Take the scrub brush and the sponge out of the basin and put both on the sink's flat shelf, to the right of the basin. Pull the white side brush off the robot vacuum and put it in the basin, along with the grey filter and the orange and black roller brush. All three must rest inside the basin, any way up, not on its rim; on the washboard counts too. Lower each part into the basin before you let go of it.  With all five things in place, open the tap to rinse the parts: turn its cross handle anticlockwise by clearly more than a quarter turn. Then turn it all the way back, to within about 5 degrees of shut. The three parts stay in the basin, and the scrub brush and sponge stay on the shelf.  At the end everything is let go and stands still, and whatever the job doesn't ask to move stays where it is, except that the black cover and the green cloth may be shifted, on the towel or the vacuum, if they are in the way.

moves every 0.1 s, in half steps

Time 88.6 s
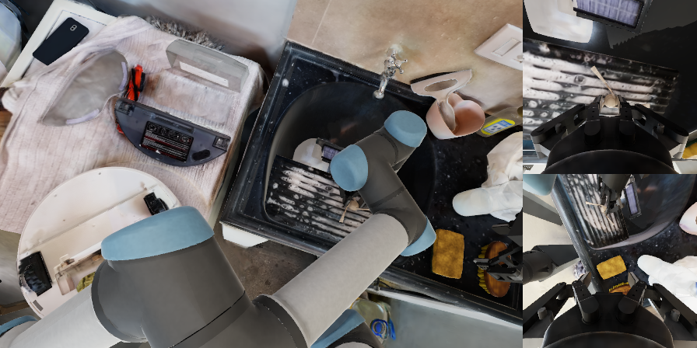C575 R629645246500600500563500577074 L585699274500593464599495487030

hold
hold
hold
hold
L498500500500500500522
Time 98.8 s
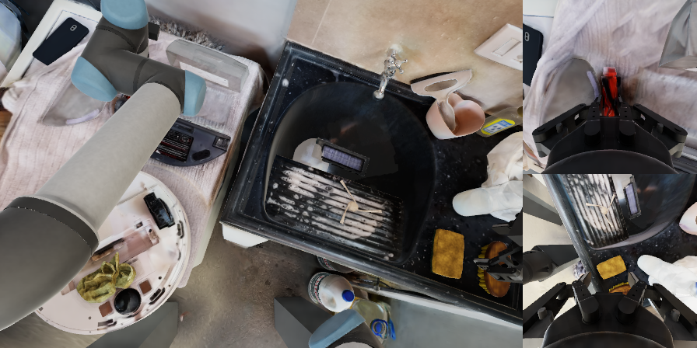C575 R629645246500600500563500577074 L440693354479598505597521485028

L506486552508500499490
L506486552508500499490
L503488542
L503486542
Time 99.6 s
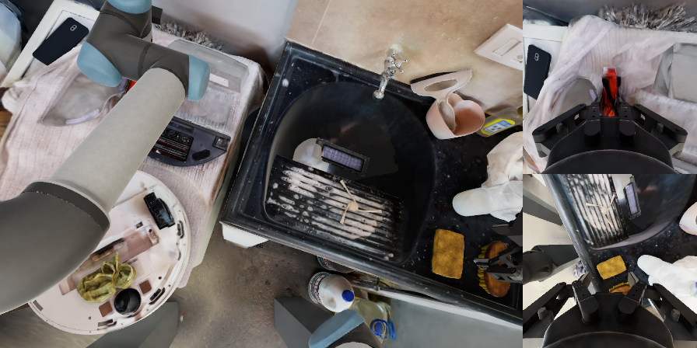C575 R629645246500600500563500577074 L442691365480598509597521486028

L504486552506500500490
L504484552508500499490
L504484552508500497490
L501486542506500500490
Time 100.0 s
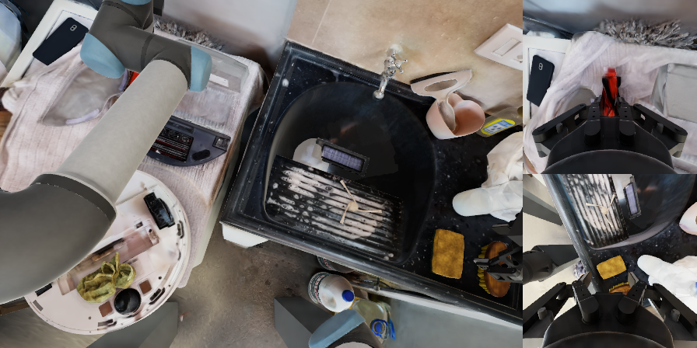C575 R629645246500600500563500577074 L443690370481597512597521486028

L500446530
L501406518
L520376494498502498490
L540356477494502498490
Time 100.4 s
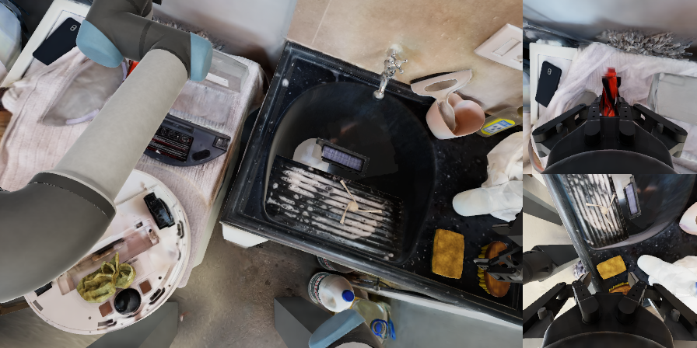C575 R629645246500600500563500577074 L444683372481597512597521486028

L569356455490504497490
L592364439486504497490
L578396448488504497490
L588402441488504497490
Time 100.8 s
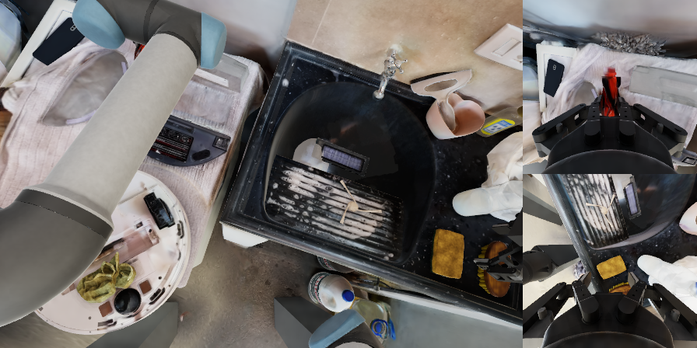C575 R629645246500600500563500577074 L453669366482598507597519483028

L595404436486504497490
L607398428484506495490
L616392421482506495490
L592412439486504495490
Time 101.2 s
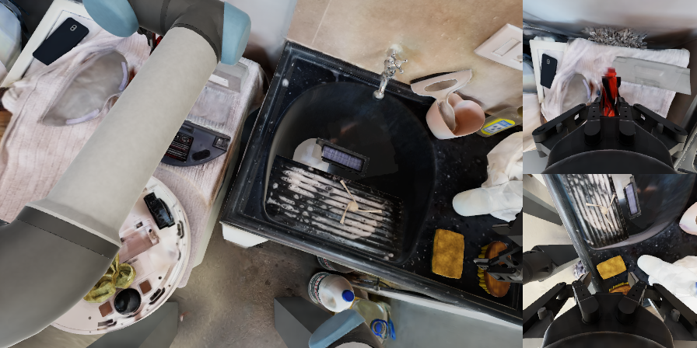C575 R629645246500600500563500577074 L464659358483599500597517480028

L593410437486504495490
L597408434486504495490
L607400426484506495490
L616392419484506495490
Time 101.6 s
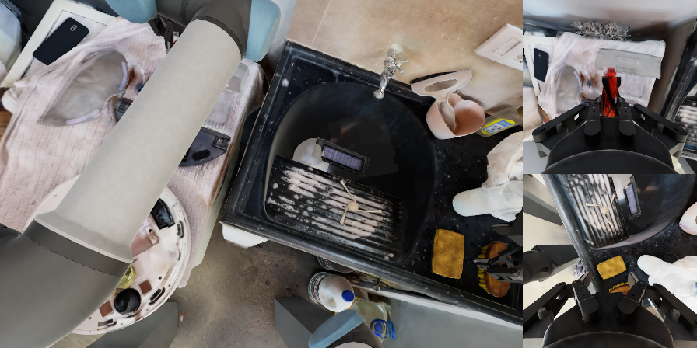C575 R629645246500600500563500577074 L476650350484599494596514477028

L591412437488506497490
L593410435486504497490
L597408432486504497490
L607402426484506495490
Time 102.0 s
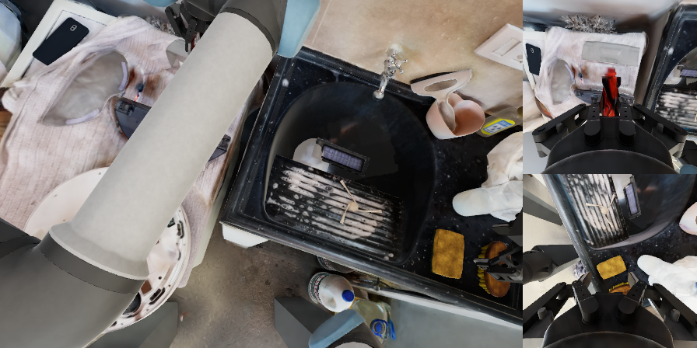C575 R629645246500600500563500577074 L486641343485598488596512475028

L616398419482506495490
L591420435486504497490
L563442455490504497490
L536464473494502498490
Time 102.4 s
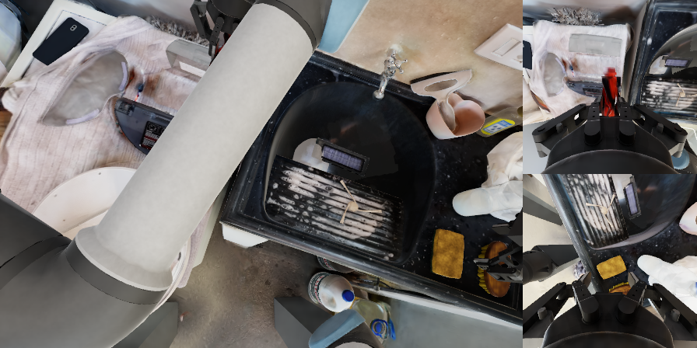C575 R629645246500600500563500577074 L499630334486597481596508472028

L517480487
L508488493
L504492498
L502494498
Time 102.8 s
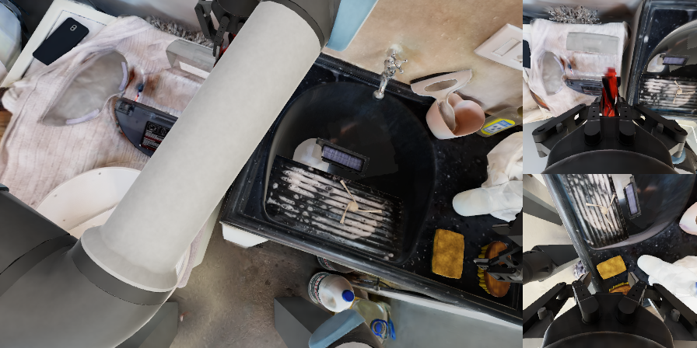C575 R629645246500600500563500577074 L501629333486597480596508471028

L502496500
hold
hold
hold
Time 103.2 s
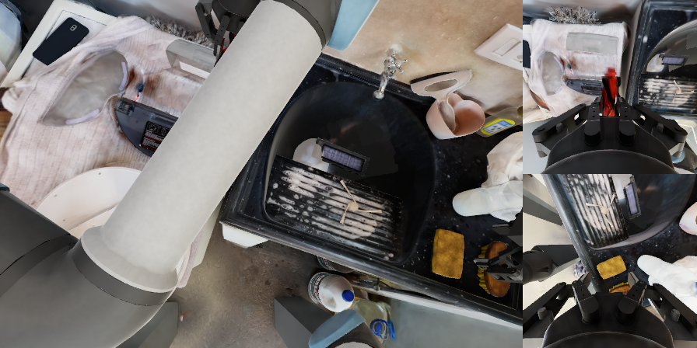C575 R629645246500600500563500577074 L501628333487597481596507471028

hold
L518522497
L571576485496500498490
L645652461492502497490
L635644461492502497490
L691710427488504495490
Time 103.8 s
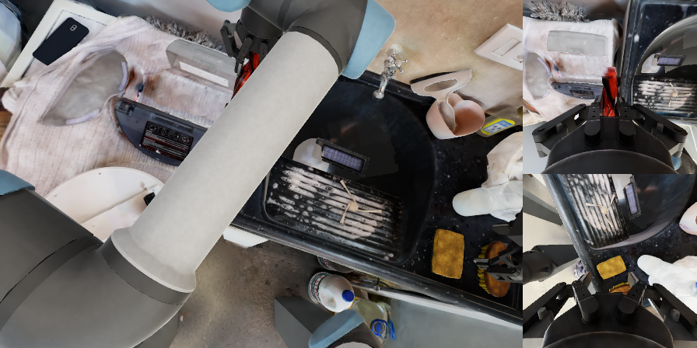C575 R629645246500600500563500577074 L513640330488597479595506471028

L648666436490504497490
L687724395486504497490
L642676413488504499490
L669724371486504499490
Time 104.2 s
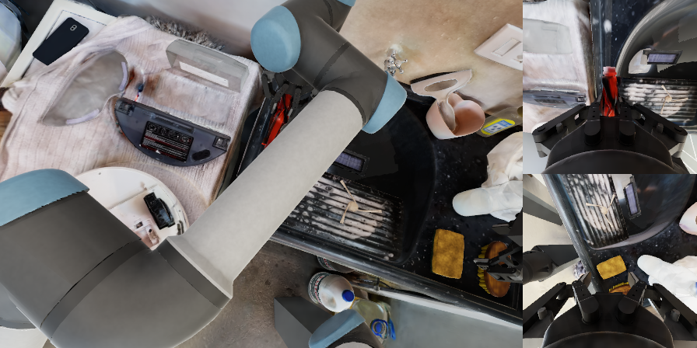C575 R629645246500600500563500577074 L533663321489596474595503469028

L626674396488504499490
L638706363486504499490
L600656392490502501490
L597664376488502501490
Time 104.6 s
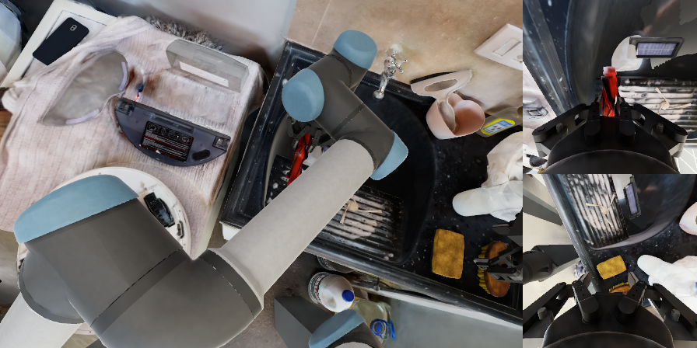C575 R629645246500600500563500577074 L549686307489595469595501468028

L578640390490502501490
L554604416492502501490
L534568443
L518538469
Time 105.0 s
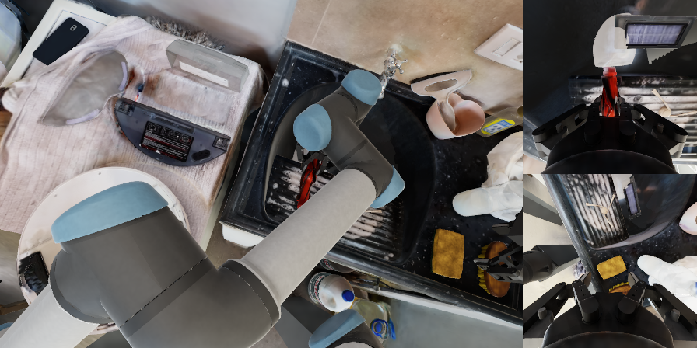C575 R629645246500600500563500577074 L557699296488593466594500467028

L507520483
L501512492
L500508496
L498504498
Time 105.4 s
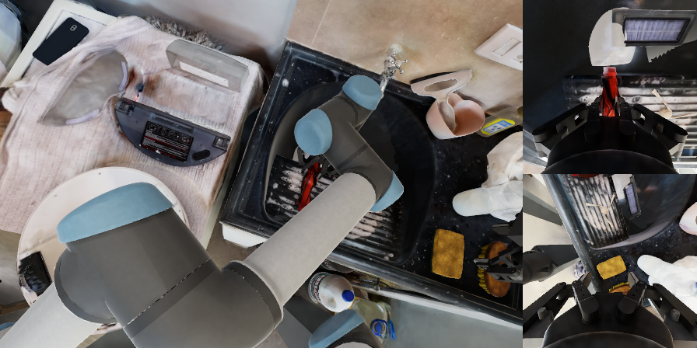C575 R629645246500600500563500577074 L558701295488593466594500467028

L498502498
hold
L500500500500500500533
L500498500500500500533
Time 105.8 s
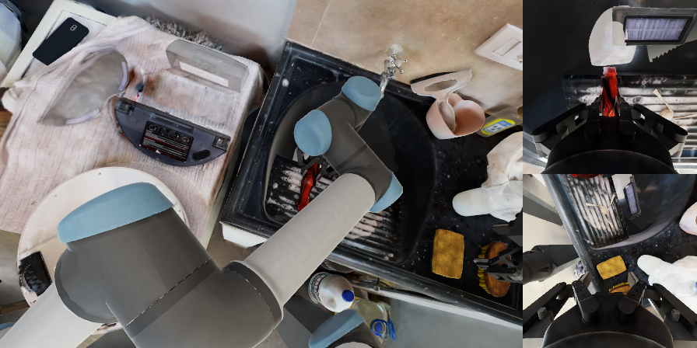C575 R629645246500600500563500577074 L558701294488593466594500467028

L493456511502500500533
L486416521504502500533
L447392518508504497531
L413378511512508493516
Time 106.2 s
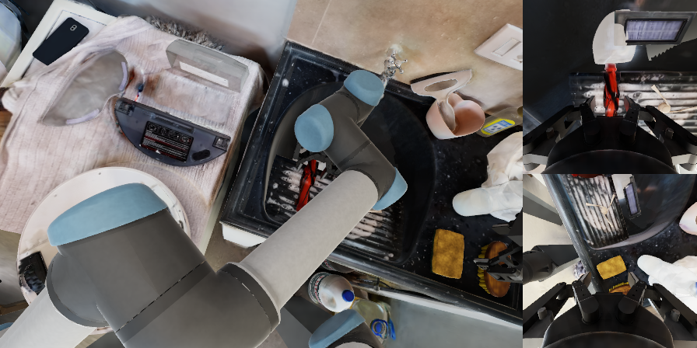C575 R629645246500600500563500577074 L555695295488593467594500466059

L382376501513510491500
L398406498512508493500
L385408493512510493500
L379408491512510493500
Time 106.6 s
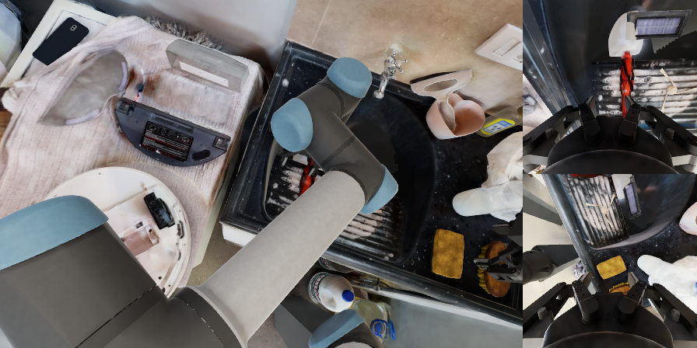C575 R629645246500600500563500577074 L543683295489595471593499462060

L365402488513510493500
L353394487515512491500
L383416489512508493500
L379414489513510493500
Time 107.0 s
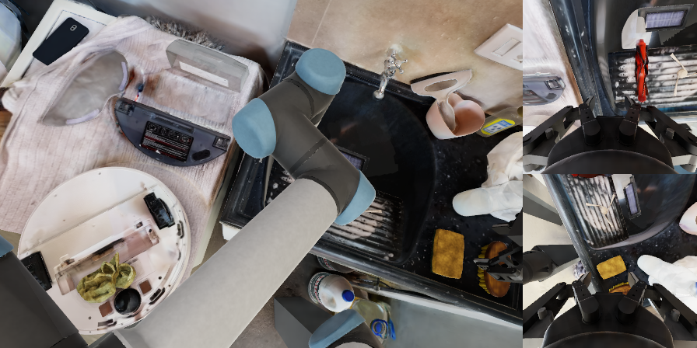C575 R629645246500600500563500577074 L527672293491597477591498458060

L375412488513510493500
L363404486515510491500
L352396485515512491500
L383418489512510493500
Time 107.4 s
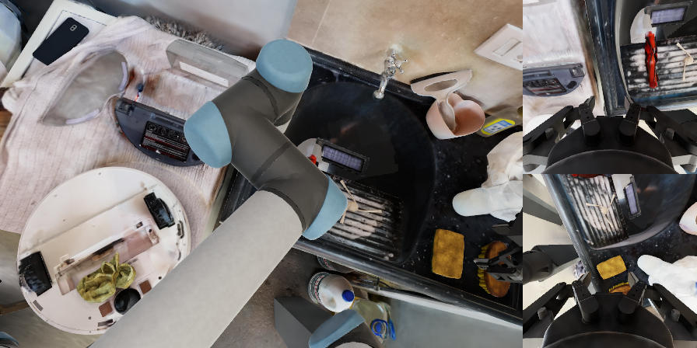C575 R629645246500600500563500577074 L512661291493598482589498454060

L379416487512510493500
L413440493510506495500
L437456495508504497500
L462472499
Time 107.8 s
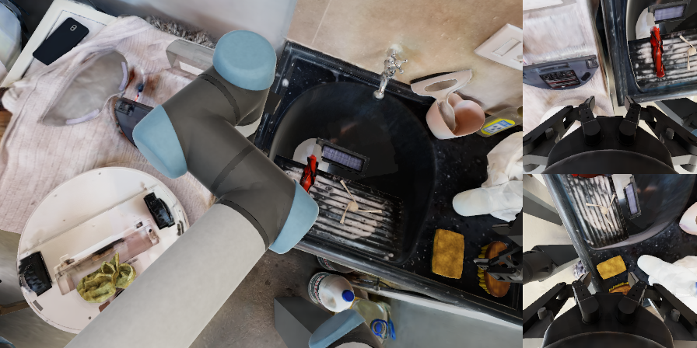C575 R629645246500600500563500577074 L501654290495599486587498452060

L480484500
L488490501
L492492503
L496494502
